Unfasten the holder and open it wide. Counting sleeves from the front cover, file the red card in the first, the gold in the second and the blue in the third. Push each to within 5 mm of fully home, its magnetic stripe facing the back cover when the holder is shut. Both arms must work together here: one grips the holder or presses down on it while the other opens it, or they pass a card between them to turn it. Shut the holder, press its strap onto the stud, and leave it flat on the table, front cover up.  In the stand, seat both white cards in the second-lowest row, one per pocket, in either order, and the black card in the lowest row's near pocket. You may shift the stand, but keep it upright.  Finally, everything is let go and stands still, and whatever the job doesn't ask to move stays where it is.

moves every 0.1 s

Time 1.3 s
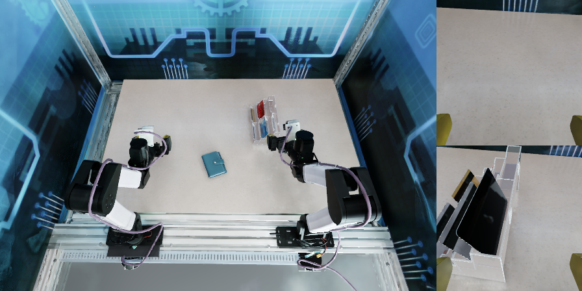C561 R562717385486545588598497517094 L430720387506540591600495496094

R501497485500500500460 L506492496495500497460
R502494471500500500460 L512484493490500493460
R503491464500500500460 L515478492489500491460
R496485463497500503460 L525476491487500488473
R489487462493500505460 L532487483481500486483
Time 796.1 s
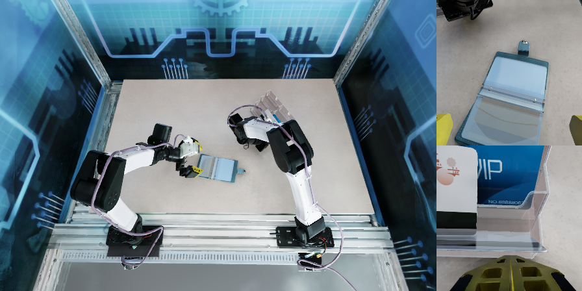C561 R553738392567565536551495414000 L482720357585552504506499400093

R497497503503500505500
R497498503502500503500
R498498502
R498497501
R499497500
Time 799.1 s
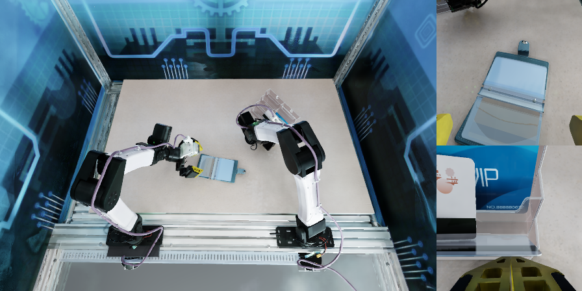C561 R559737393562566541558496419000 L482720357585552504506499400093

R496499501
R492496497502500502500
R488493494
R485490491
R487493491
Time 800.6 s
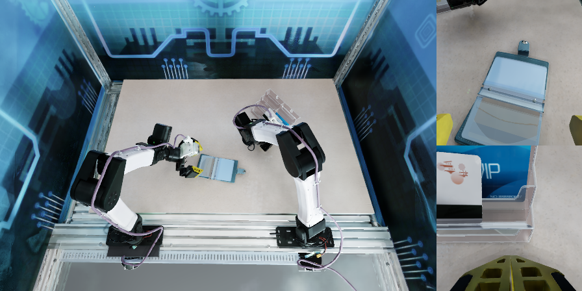C561 R555734391561567542558498419000 L482720357585552504506499400093

hold
hold
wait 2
R497484505496501508540
R493467510493501516540
R496461525491501523540
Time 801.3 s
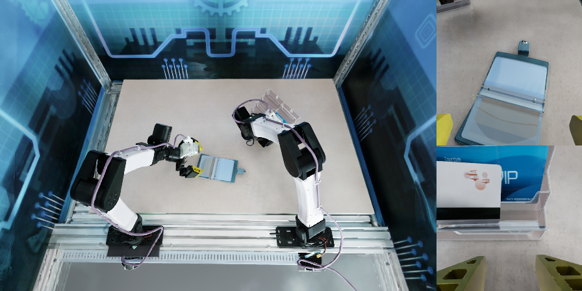C561 R552728395555572542558502419042 L482720357585552504506499400093

R504463532488501525540
R511481527487501521540
R509500515486498515529
R504523503483496510512
R500533499483495507505
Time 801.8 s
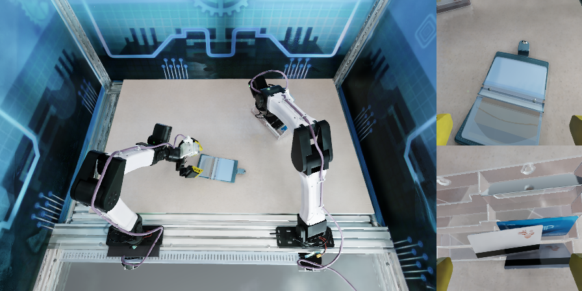C561 R555715407539584538553513416093 L482720357585552504506499400093

R500529501486496507500
R503521504490497506500
R506516507492499506500
R505517507493499506500
R504519507493498505500
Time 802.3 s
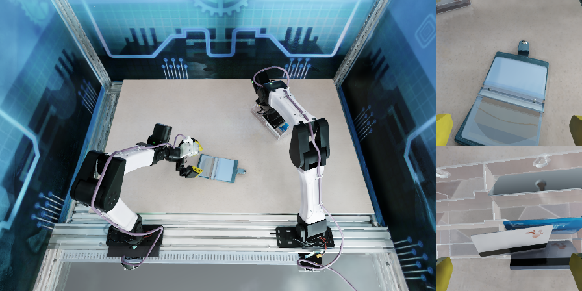C561 R555716410532588534554512417093 L482720357585552504506499400093

R504520503493498504500
R503520502493498503500
R503519500494498502500
R503518500495499502500
R503518500495499501500
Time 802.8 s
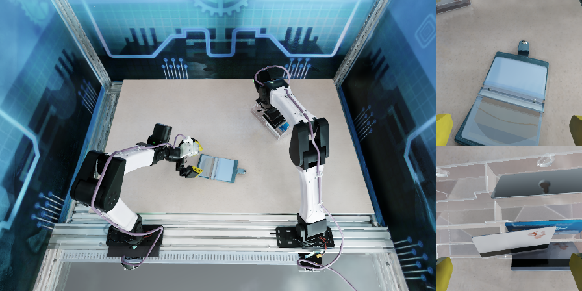C561 R555716411530590532554511417093 L482720357585552504506499400093

R503518500495499501500
R503516500496499501500
R502510500
R500503501
hold
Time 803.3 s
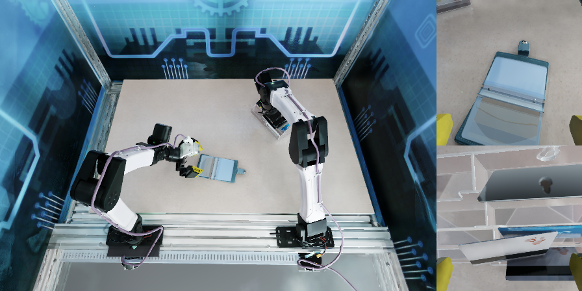C561 R556721410529591528555508417093 L482720357585552504506499400093

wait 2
R500503501503499499500
R500505501506497498500
R501508500508496497500
R501500502511495497500
R500485509517495497500
